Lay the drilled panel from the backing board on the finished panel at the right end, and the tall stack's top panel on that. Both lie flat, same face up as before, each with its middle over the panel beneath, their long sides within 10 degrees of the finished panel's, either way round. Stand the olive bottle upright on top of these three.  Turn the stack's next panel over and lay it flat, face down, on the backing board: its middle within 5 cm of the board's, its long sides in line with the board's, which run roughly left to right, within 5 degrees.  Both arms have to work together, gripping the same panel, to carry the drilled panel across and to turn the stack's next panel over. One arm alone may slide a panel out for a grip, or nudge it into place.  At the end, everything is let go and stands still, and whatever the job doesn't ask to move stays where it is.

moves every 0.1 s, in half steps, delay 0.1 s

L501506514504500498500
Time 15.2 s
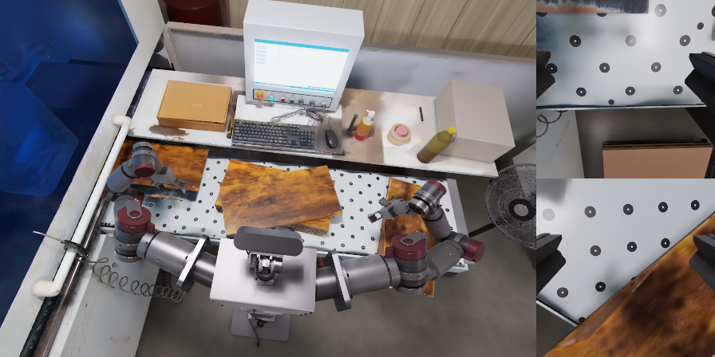C563 R625796365502594533582479553082e667754321 L394798386503600500599497488082e351752364

L503510530510498497500
L505522552516496496500e469490477
L507530568519498494500e465494472
L499538591527496493500
L505544604531496493500
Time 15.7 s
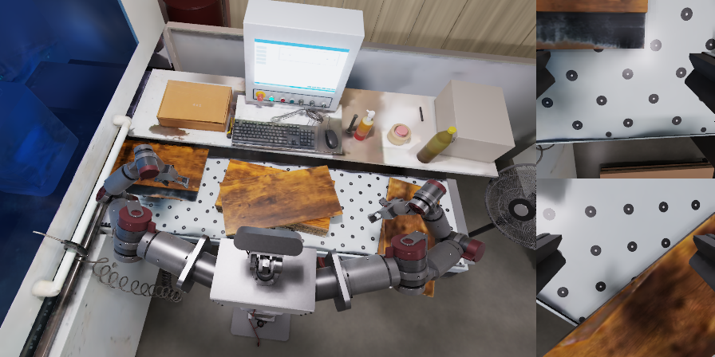C563 R625796365502594533582479553082e667754321 L396803398508599512599494487082e347752360

L503550608532496495493
L504550610532498495493
L504550610534498494492
L506550610536498494500
L505552608540498496495
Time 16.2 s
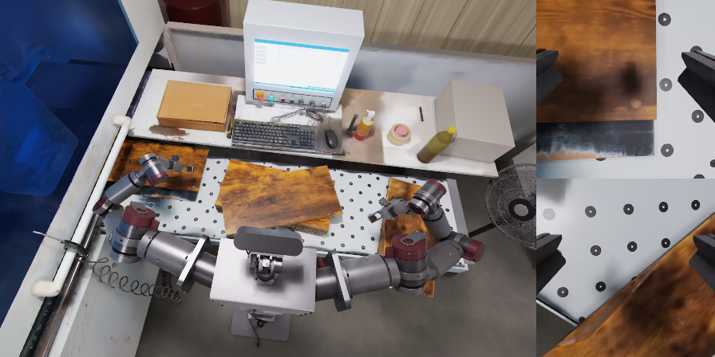C563 R625796365502594533582479553082e667754321 L397816428512590542599492487075e344760350

L505552608542498498500
L504550600542500500500
L508548598542500502500
L508536574534500502500
L512526553528500501500
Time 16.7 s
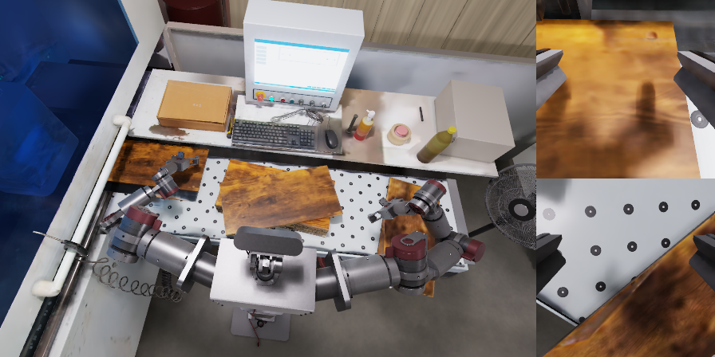C563 R625796365502594533582479553082e667754321 L398829455512569572599498486071e349772340

L508512537520500502500
L508506521512500503500
L503496514506500499500
L503494506
L501492506
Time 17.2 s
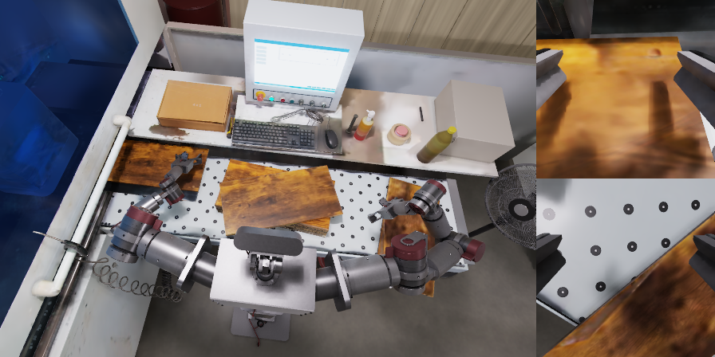C563 R625796365502594533582479553082e667754321 L400833461511559580599501485071e355778336

L501492506
L501490506
L501490506
L500494504
hold
L504498504
L507500505
L509502507500500500493
L509502507500500500493
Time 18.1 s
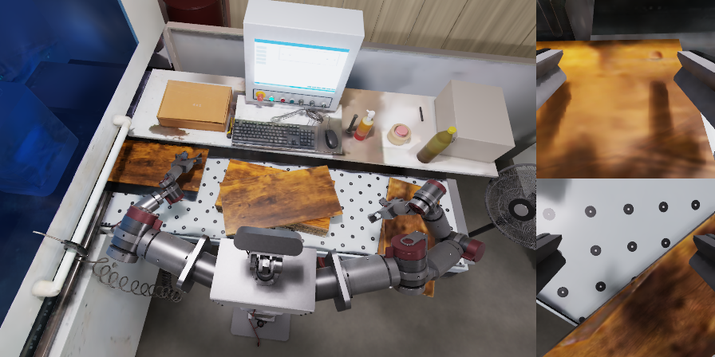C563 R625796365502594533582479553082e667754321 L399832462511559580599501485070e356778336

L515502512500500500486
L522504518500500500490
L524502522500500500484
L524502522498500500490
L524502520498500500485
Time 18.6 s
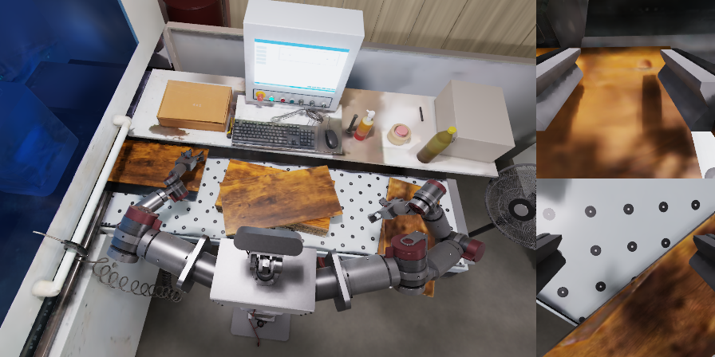C563 R625796365502594533582479553082e667754321 L404834466511560579599501486050e360779340

L522500520500500500490
L520502518500500500485
L518502516500500498490
L516502516500500498485
L514502517500500500490
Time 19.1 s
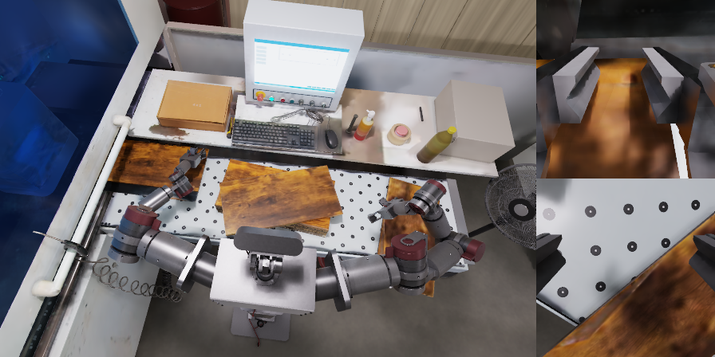C563 R625796365502594533582479553082e667754321 L408835470511561579599501486028e365779345

L512500515500500500485
L509500513500500500490
L508504523500500500489
L508508535500502500494
L508506537502502500492
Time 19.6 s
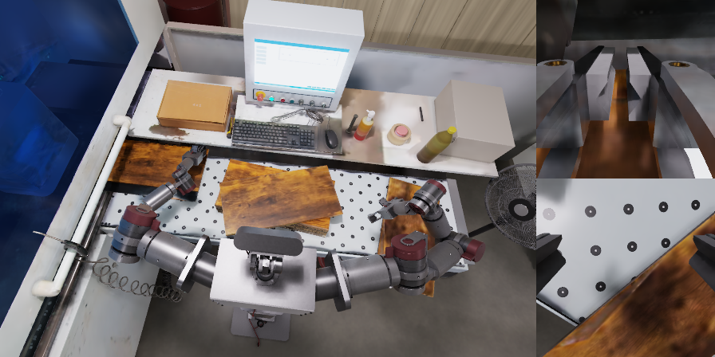C563 R625796365502594533582479553082e667754321 L410836475510561579599501486005e369779349

L506506536
L506512523498500500500
L506512515
L503512508496500498500
L502514504492500501500
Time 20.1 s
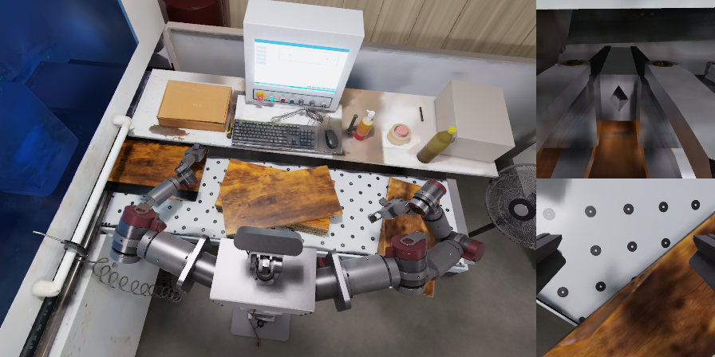C563 R625796365502594533582479553082e667754321 L411840481511562578599501485000e373777354

L500508500492500501500
L502500498
L500500496494498501500
L499500494492500501500
L499498494492500501500
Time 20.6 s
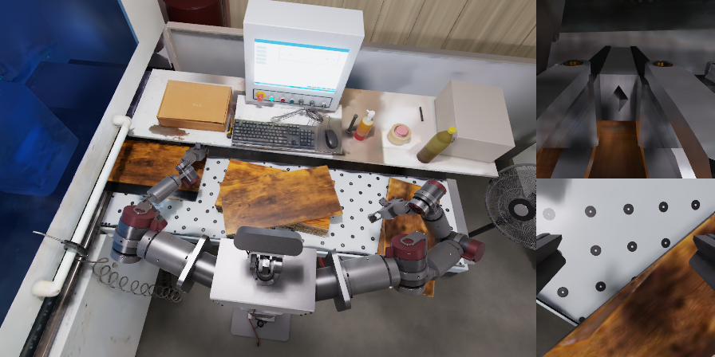C563 R625796365502594533582479553082e667754321 L412842480511567574599501485000e374775357

L497498494492500501500
L499498492492500501500
L499498492492500501500
L499498490492500501500
L501498488492502501500
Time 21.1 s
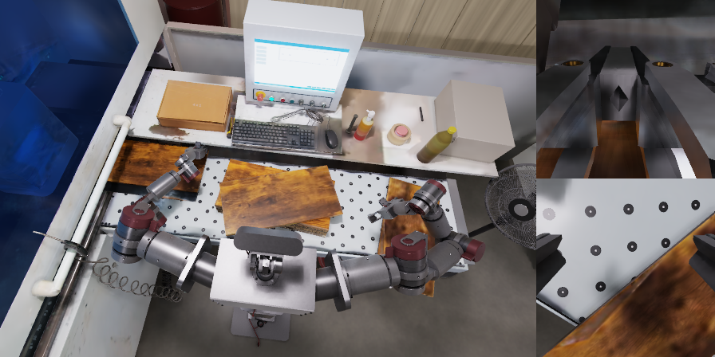C563 R625796365502594533582479553082e667754321 L412841478510572569599500485000e373773359

L501498486492502503500
L500498484490502501500
L502498480488504501500
L502498478488504501500
L501498476488506503500
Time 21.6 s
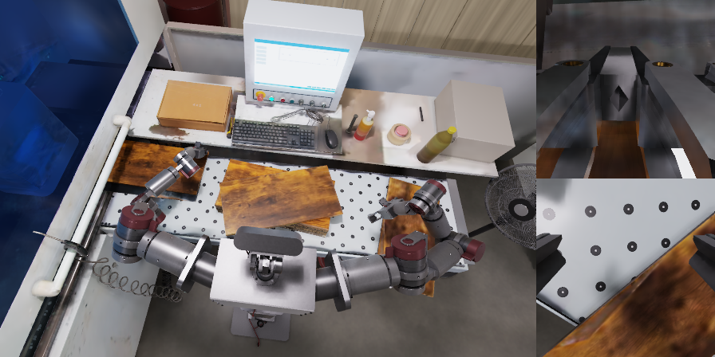C563 R625796365502594533582479553082e667754321 L412841474511578562598500482000e372770362

L501500474488506503500
L501500472486506501500
L501500472486506501500
L499498472486504503500
L499500468486502503500
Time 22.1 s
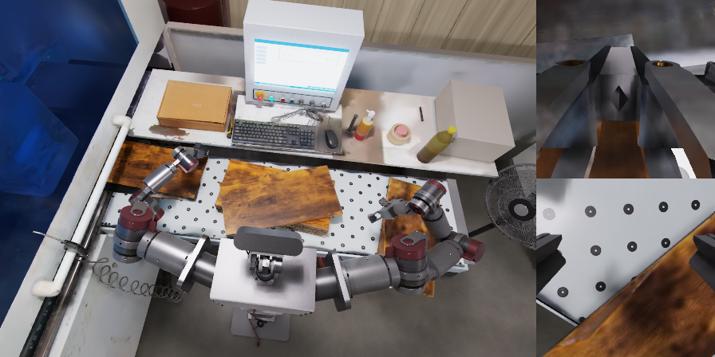C563 R625796365502594533582479553082e667754321 L413840468513584553597500477000e371768364

L500500466486500503500
L500500466486500503500
L500500462484500504500
L498500460484500504500
L498500460486500503500
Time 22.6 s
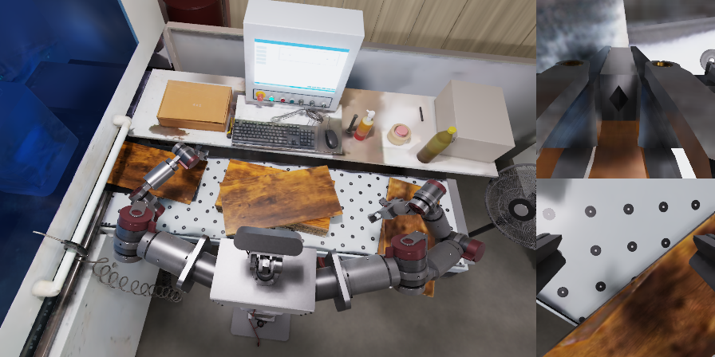C563 R625796365502594533582479553082e667754321 L413840457510591540597500475000e372765366

L498502458486500503500
L496500458492500503500
L496500458
L492502465
L493502473
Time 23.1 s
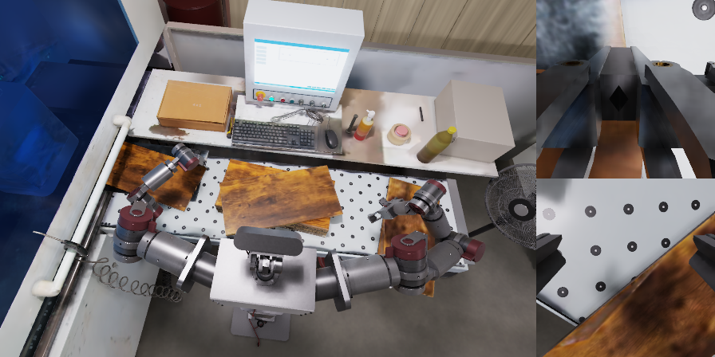C563 R625796365502594533582479553082e667754321 L412840447508594534597501475000e370765365

L497488492
L501476506
L495460507504496500500
L484452504506492499500
L454468517512482503514
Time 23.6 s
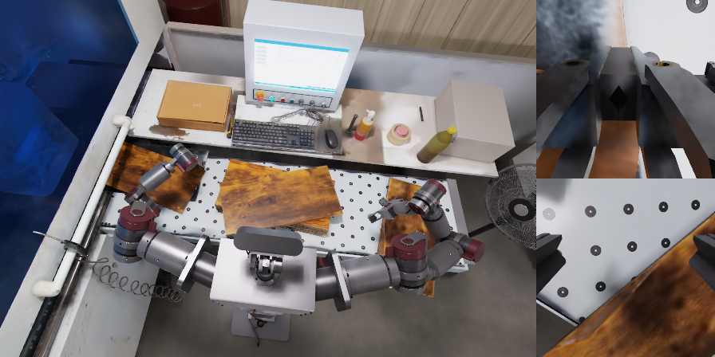C563 R625796365502594533582479553082e667754321 L411835445507594534597501477000e367765364

L429486534519472506514
L402502541521466510529
L384508544521464512519
L376512541521466512526
L375512537521468510517
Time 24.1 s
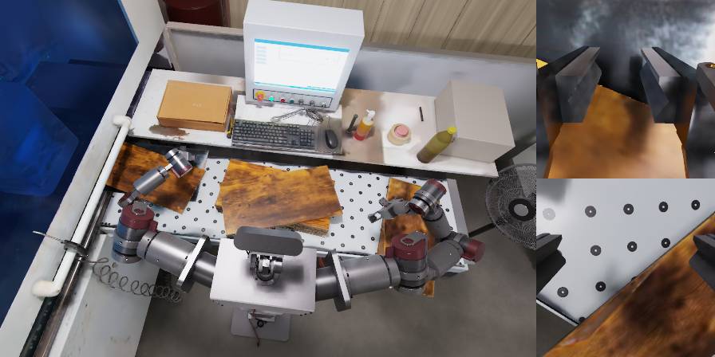C563 R625796365502594533582479553082e667754321 L389832455490586550599508506031e361766360

L372508530521470512524
L372506526521472512516
L371504520519472512515
L369500514519472512507
L372494509521476510500
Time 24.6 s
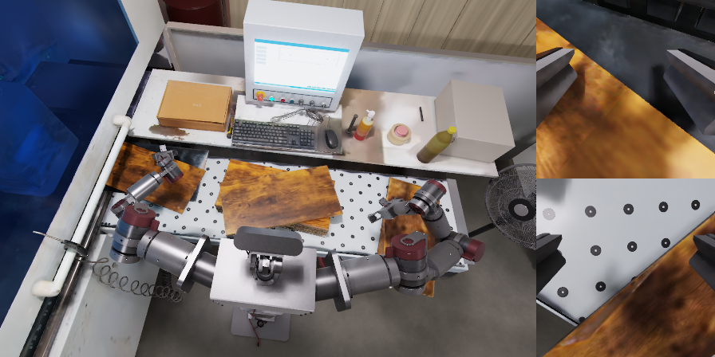C563 R625796365502594533582479553082e667754321 L356833463467573560592513536061e356768353

L374492505519478510500
L394492501515480510500
L414492501513484509500
L442494500509492505500
L462496498504496504500
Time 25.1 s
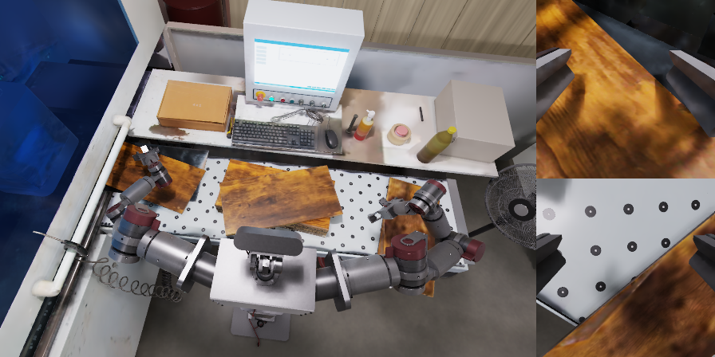C563 R625796365502594533582479553082e667754321 L330831464451560563583512554063e352768349

L482498500
L494500501
hold
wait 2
L505504510
L510510519
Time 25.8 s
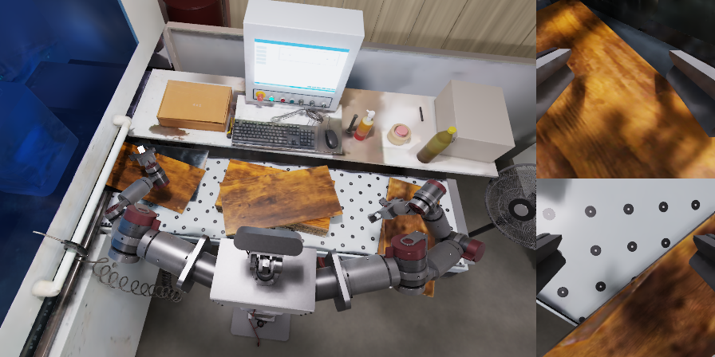C563 R625796365502594533582479553082e667754321 L325831464449559562582513555063e352768349

L517512528502498500500
L524518534
L521522528
L514524519
L507524507
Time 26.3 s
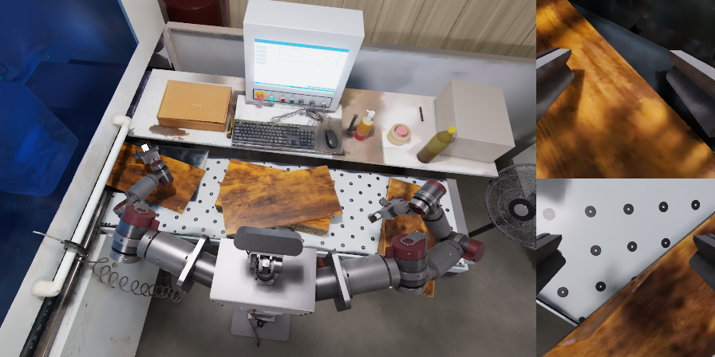C563 R625796365502594533582479553082e667754321 L328836469448558562581513557063e358770353

L504526500
L499520492
L495514486
L492508483
L494504481
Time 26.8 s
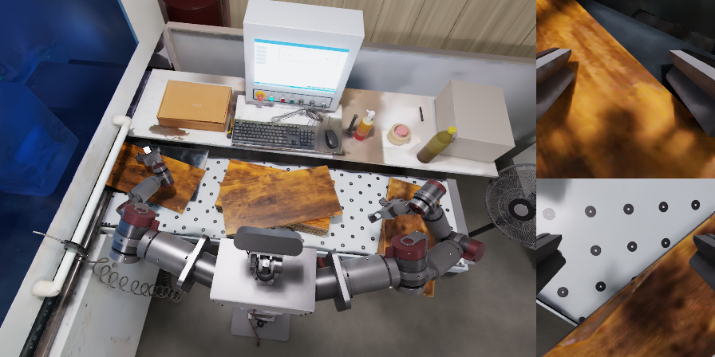C563 R625796365502594533582479553082e667754321 L329841469448559563582512556063e360771353

L494502479498498500500
L493502475
L493500469
L492502465500498500500
L491504453500496500500
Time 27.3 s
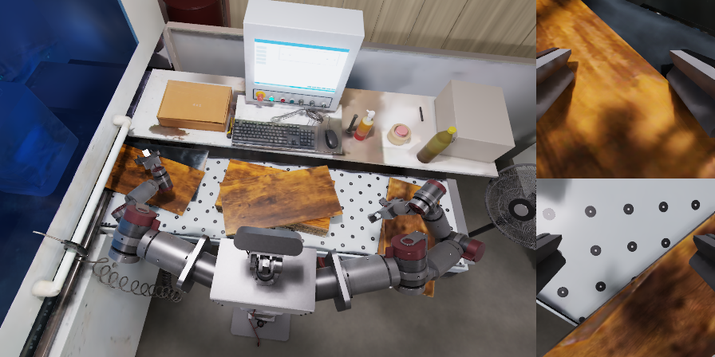C563 R625796365502594533582479553082e667754321 L329840463448559562582511557063e356771349

L490504447498494500500
L489504431498494502500
L489504419498494502500
L490506407496494502500
L490506405498492500500
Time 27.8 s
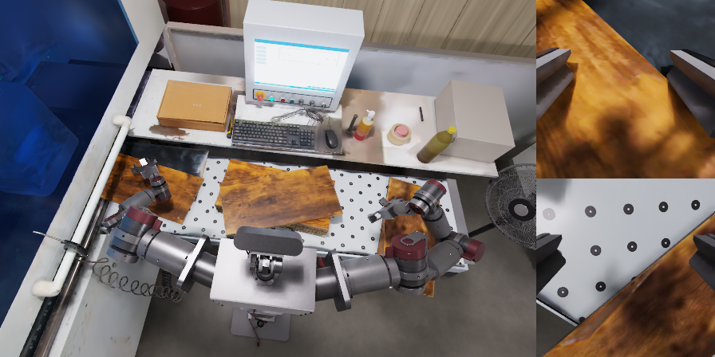C563 R625796365502594533582479553082e667754321 L327840448445558560578511561063e349772338

L492506402498492500500
L494504402498494502500
L494506400496494502500
L496506400496494502500
L498506404498492502500
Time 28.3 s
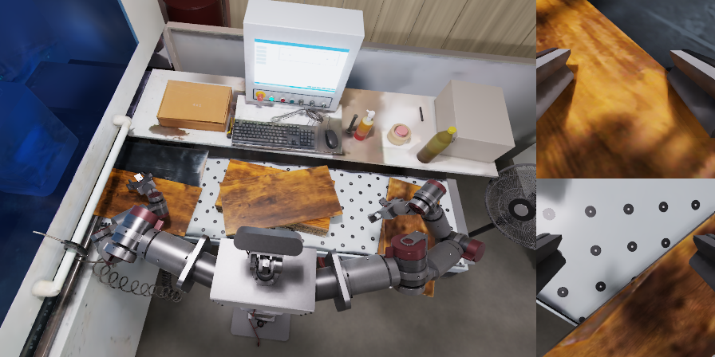C563 R625796365502594533582479553082e667754321 L325839424441558556574511567063e342771325

L498506406498492502500
L502508419496496500500
L503506433496496500500
L500500500500500500500
L500500500500500500500
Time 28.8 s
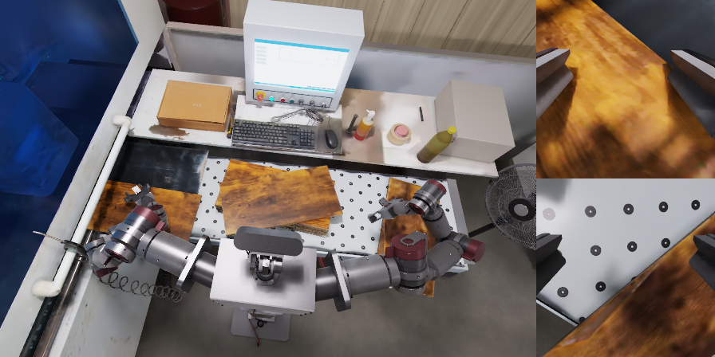C563 R625796365502594533582479553082e667754321 L325838407437557553570511571065e340770315

L501504526
L502498522
L503500506
L500486500
L500472500
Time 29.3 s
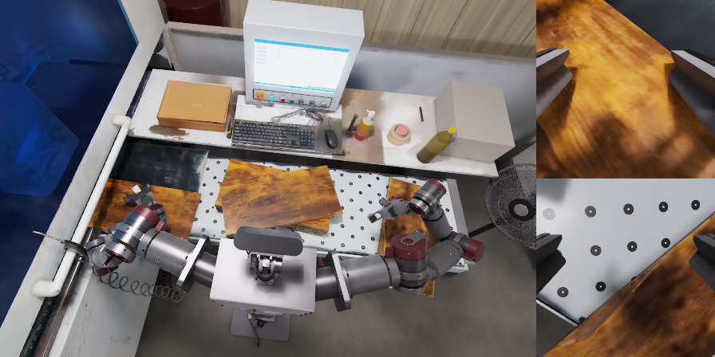C563 R625796365502594533582479553082e667754321 L326839409438557553570511570065e340770316

L500468500
L500466500
L500480500
L498494500
hold
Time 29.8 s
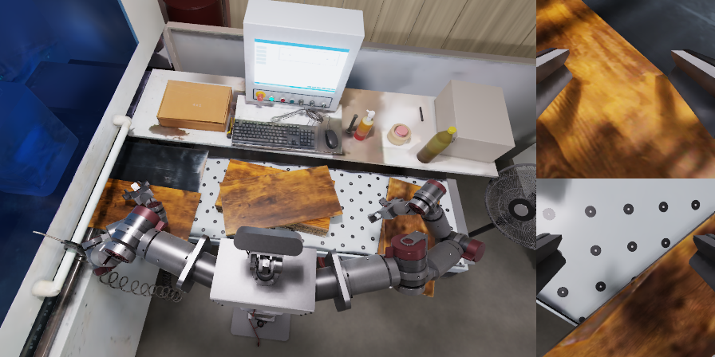C563 R625796365502594533582479553082e667754321 L326832409438558553570510570065e339769317

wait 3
L512500501
L526500499498498500500
L549500503496496500500
L569500509498494498500
L578502518
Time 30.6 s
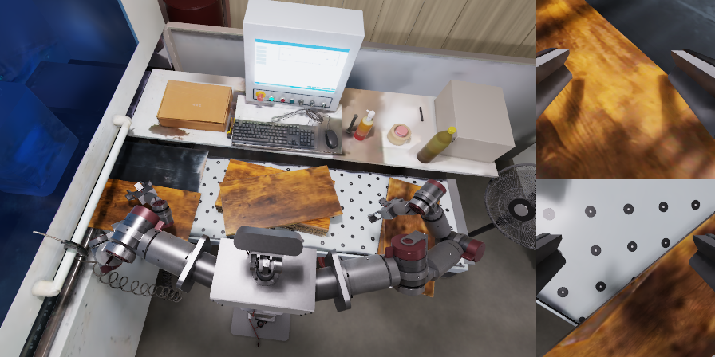C563 R625796365502594533582479553082e667754321 L332832409436558551568513572065e343772320

L577506520
L569514521
L558522520
L533528513
L513532507
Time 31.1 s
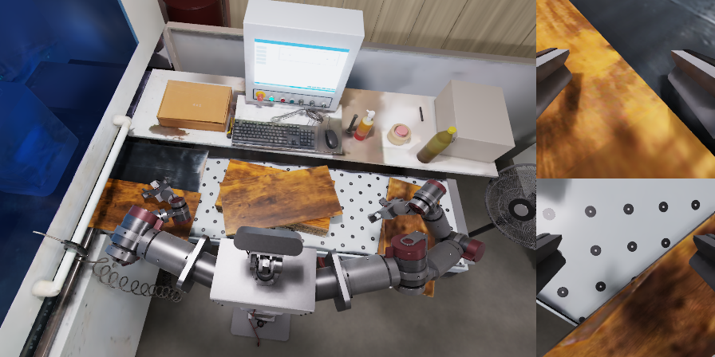C563 R625796365502594533582479553082e667754321 L348836413436559550568513572065e356781327

L501526494
L499516486
L498508482
L498506480
L500504478498502500500
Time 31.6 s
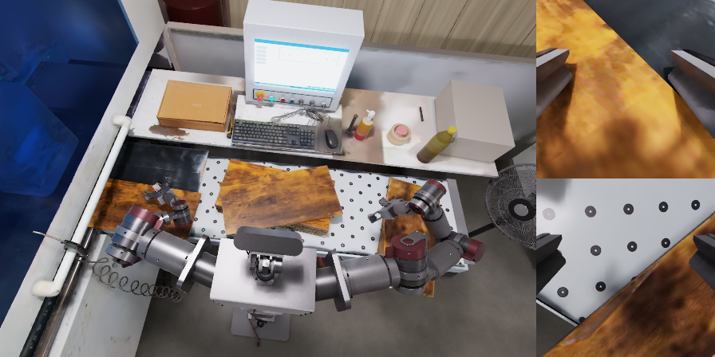C563 R625796365502594533582479553082e667754321 L348840411436558550568512573065e356781326

L501502476498504500500
L503500474500506500500
L503502470500508500500
L502502466498508502500
L502502464498508502500
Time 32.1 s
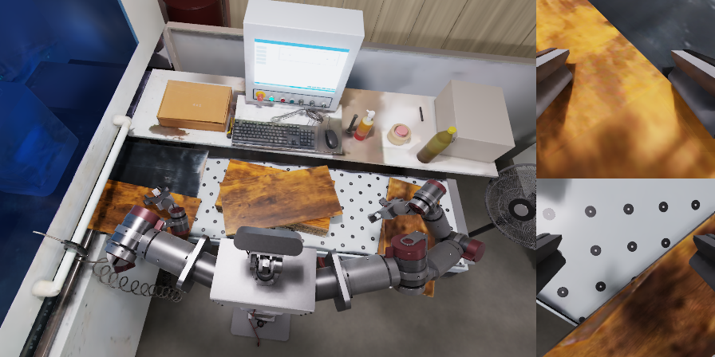C563 R625796365502594533582479553082e667754321 L350840406439559553571511570065e354780321

L502502464498508500500
L502502464498508500500
L502488482
L502474498
L500454502501504506500
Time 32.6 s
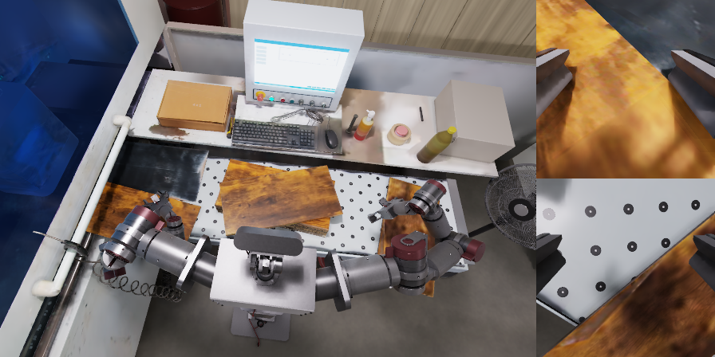C563 R625796365502594533582479553082e667754321 L351839398442559556575512565065e349778315

L500442498501508510500
L495448476497518528500
L489460455495528547500
L488472427490534553500
L484478407486534556500
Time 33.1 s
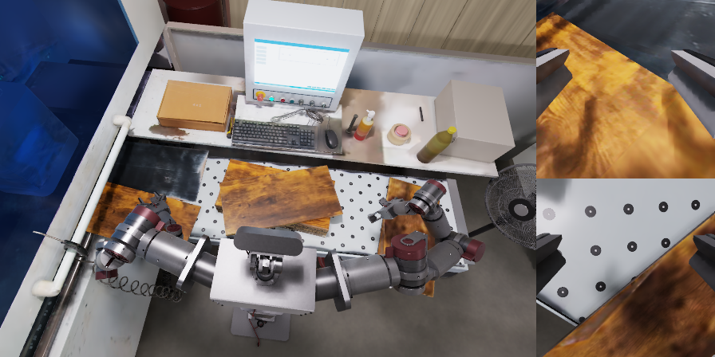C563 R625796365502594533582479553082e667754321 L350827392439546564579533552065e346775313

L484484389484534554500
L485488381482536554500
L487494375479536552500
L489496372477536551500
L493500376475538551500
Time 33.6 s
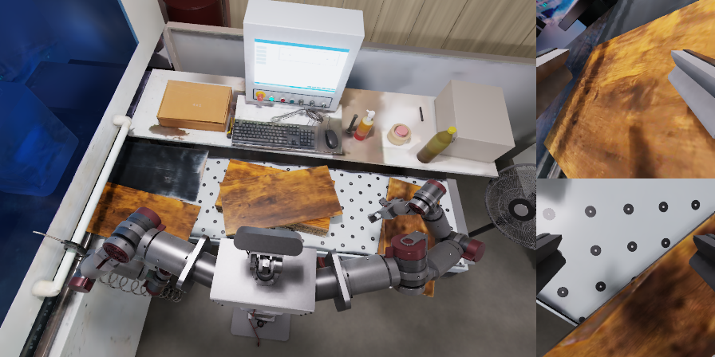C563 R625796365502594533582479553082e667754321 L346823363444528578564575519065e342769302

L496504382475540549500
L503516393475540547500e503478435
L508524403475540547500e509482437
L516544422477540545500
L522558441476542543500
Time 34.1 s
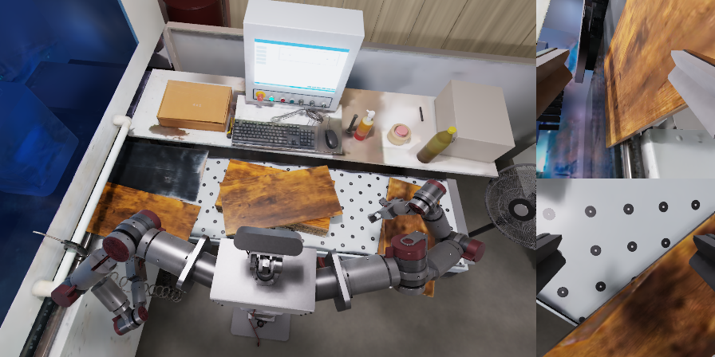C563 R625796365502594533582479553082e667754321 L346826337464525590524596483065e342765289

L525568469482534536500
L525572489485528528500
L522556502490518517500
L515538505495510511500
L506518503498504504500
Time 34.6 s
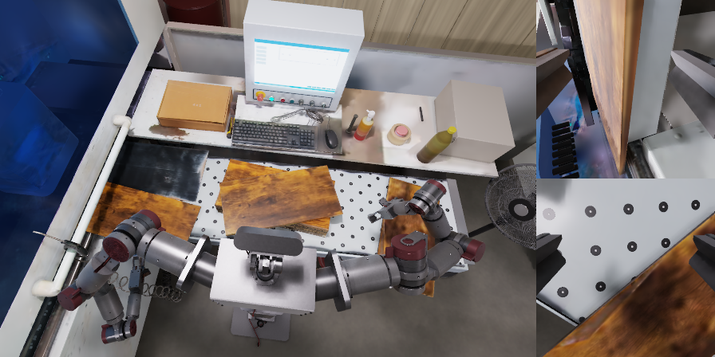C563 R625796365502594533582479553082e667754321 L351842331480530593492594467065e347768285

L502506502
hold
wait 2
L499502512
L496502523
L493504547
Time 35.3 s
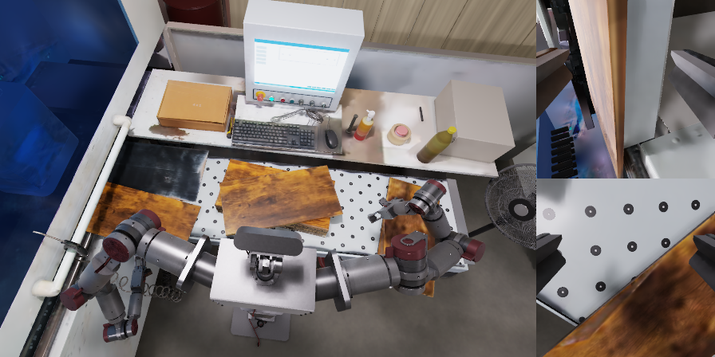C563 R625796365502594533582479553082e668753321 L352844332480531593491594467065e348769286

Re519476492 L487506566
Re521472492 L485498570
R504496502 L487490566
L492482539502500500492
L495476515504500500492
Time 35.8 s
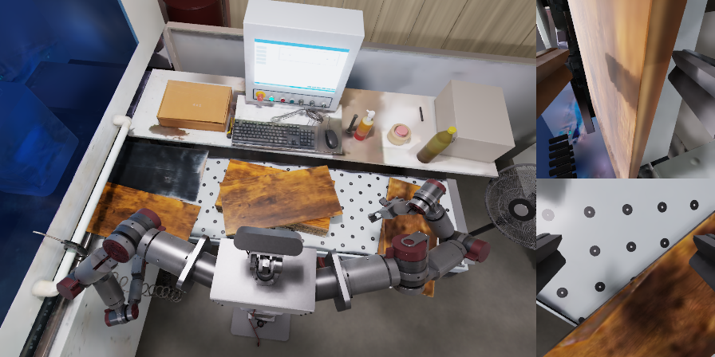C563 R625796366502594533582479553082e670751320 L349844346480531593491594467064e342768295

Re515478492 L500478498506500497487
Re515478492 L499482492508502497491
R504498502 L499482492510500499485
L501480490508500499489
R486500505500492502500 L501480492508500497483
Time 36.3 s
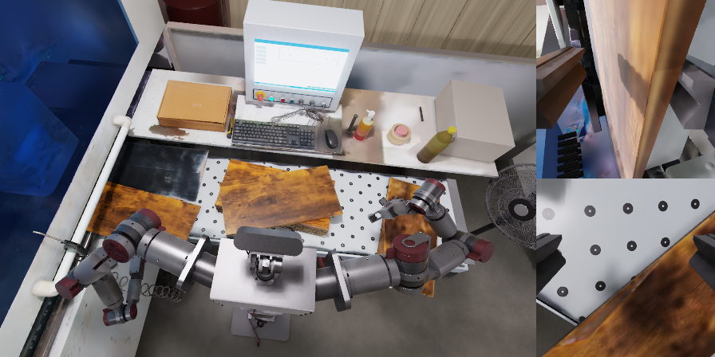C563 R625796365503595533582480553082e671749319 L349839347481526595492596473046e342767295

R473500513501486506500 L501482494510500499488
R446496526501474510500 L501482494510500499484
R425494534503462512500 L502480496510500497489
R398490541510452515495 L500482498510500499484
R382488541514446517495 L500486498508500499488
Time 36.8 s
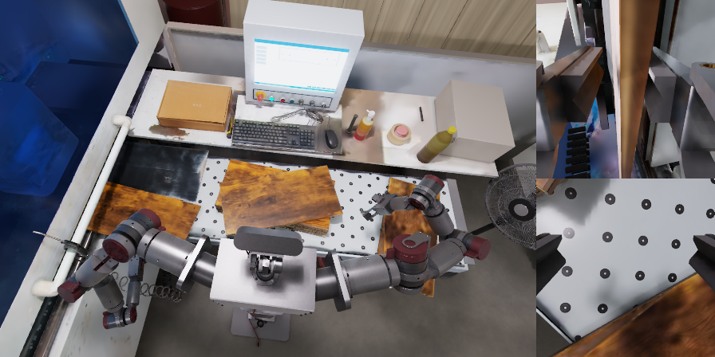C563 R613795371488593534568482571082e669751322 L349834346482518597495598481023e344768292

R371486534518446516492 L500492498504500500486
R368486528522448516495 L500494500502500500492
R365486520524448516493 L504490502504500498487
R367486514526448513495 L508486503504500496488
R366484506528448513492 L537466506503500486488
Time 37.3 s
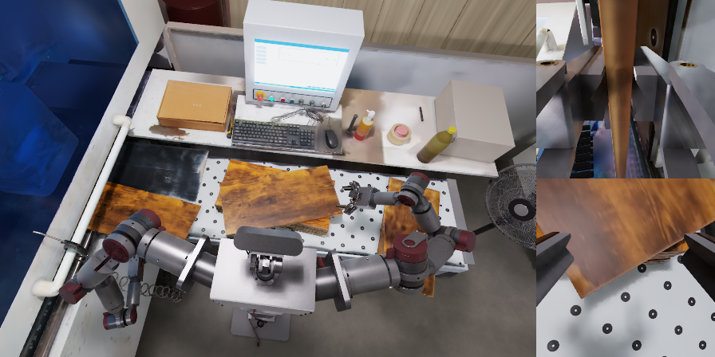C563 R579791379458582538528472592073e662758327 L350832345482515597496599484012e344769291

R365484500528450513495 L561446510503500474490e480482504
R364486492528452513493 L577440510505502469490e484484500
R364484486530454513495 L583440507505502471490
R365486480529454511493 L589446505503502474490
R365486476529454511495 L589448503501500474490
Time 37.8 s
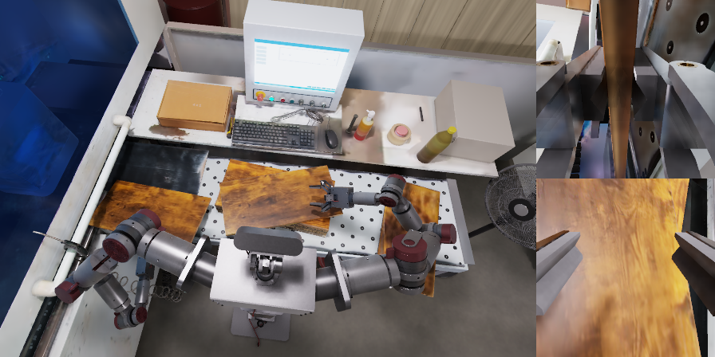C563 R545787379434567534490448585063e651767331 L368820346486517598515598485012e343767292

R366484470530456513500 L593452500501502476490
R368484466532458513500 L595454500502502478490e524512475
R369486461532460513500 L596458498500502480490e529514469
R369486459532462513500 L596460494498502480490
R373486457531464511500 L598462494496504482490
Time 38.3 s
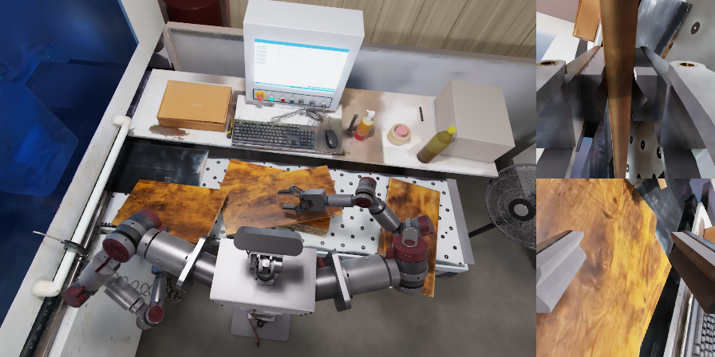C563 R511783371416550522468423556060e636774335 L392809346492520598531594484012e348771288

R377486455531466511500 L598464496496504484490
R397488461527474509500e435514509 L592470496497504486490
R416490465521480508500e442512506 L584474495497504488490
R443494474515486505500 L560482496497502492490
R464498482508492503500 L538488498499502494490e522504482
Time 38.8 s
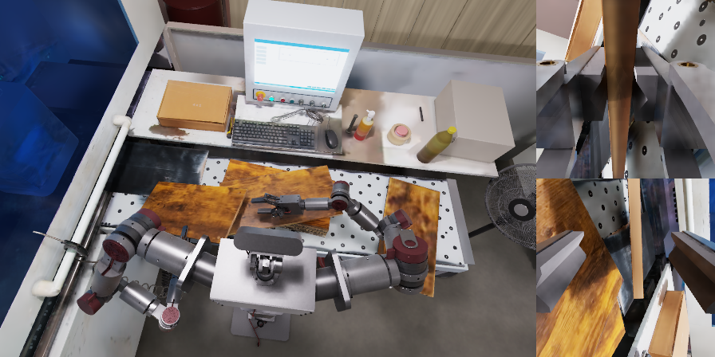C563 R485780362409539512465410526060e620778338 L415802345498524597537590478013e359776283

R483498494 L518494498e507498487
R496502498 L504496500
hold
hold
hold
hold
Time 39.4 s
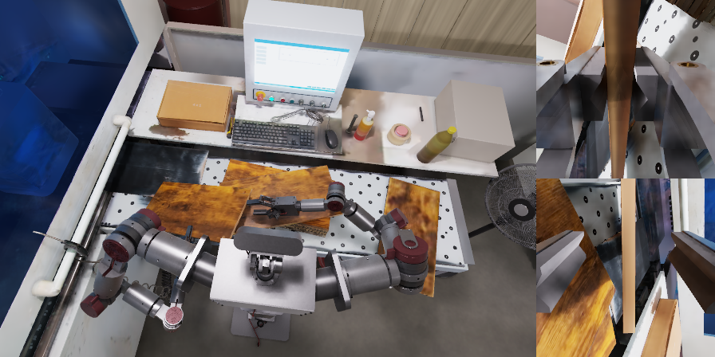C563 R482780361408538510465409523060e617779338 L419801345500524597539590478013e361777282

hold
hold
hold
hold
R493500493
R484500486502502498500
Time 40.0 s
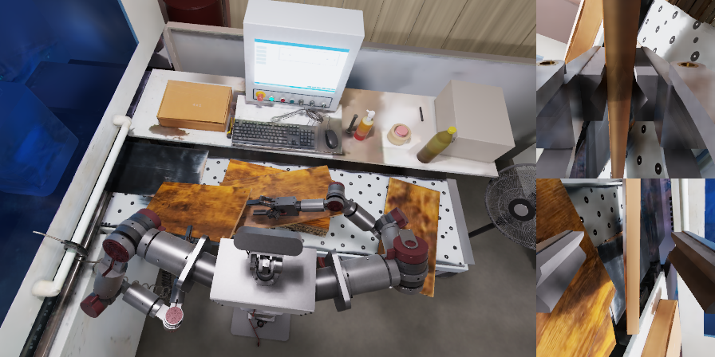C563 R482780361408538511465409523060e616779338 L419800345500524597539589478013e361777281

R461506472504506498492
R443508458504508498492
R422516470506510495491
R411524491508512495495
R412530505508510495494
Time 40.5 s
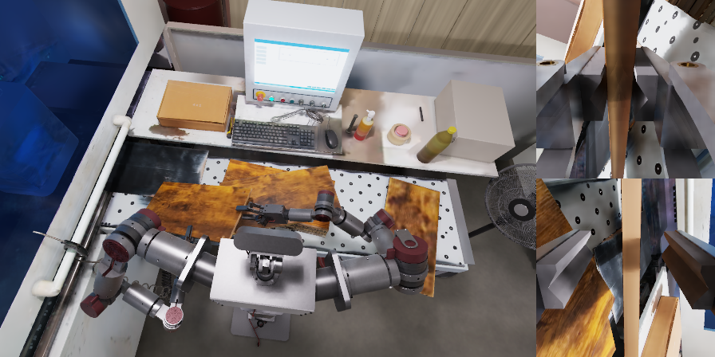C563 R469783356411540520464409523050e604781336 L419800345500524597539589478013e361777281

R419534513506508495500
R441524510502506498494
R458514504502502500495
R478506502500500500460
R494500501500500500460
